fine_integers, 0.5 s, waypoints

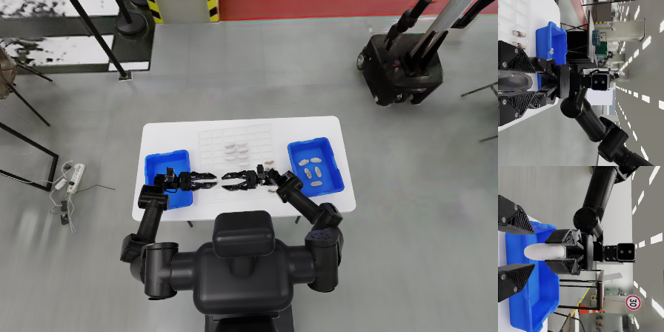R 382 84 175, -3 100 -7, 100 3 0, 37. L 384 127 205, 1 -100 -7, -100 -1 0, 22. Camera 6 -22 1328, 37 -2 -93, -5 -100 0
38190,8406,17480,-12363,-12747,-11500,3654,38446,12710,20453,12692,-12562,11770,2193

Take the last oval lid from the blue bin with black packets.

38308,9539,17483,-11948,-12250,-11878,3718,38289,11282,20485,12179,-12059,12109,1104
